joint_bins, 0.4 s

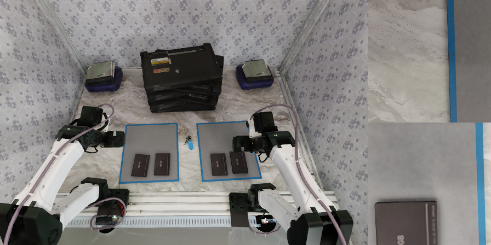R joints 7 56 40 -53 1 4, 208 -283 106, 35 2 -94, 4 -100 0, 92. L joints -6 55 41 -54 -3 -6, 211 297 118, 38 3 -93, 5 -100 -1, 93. Camera -121 -32 853, 50 2 -87, 3 -100 -1

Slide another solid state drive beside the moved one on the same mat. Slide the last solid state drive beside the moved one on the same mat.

128 128 127 128 128 128 254 128 128 128 128 128 129 254
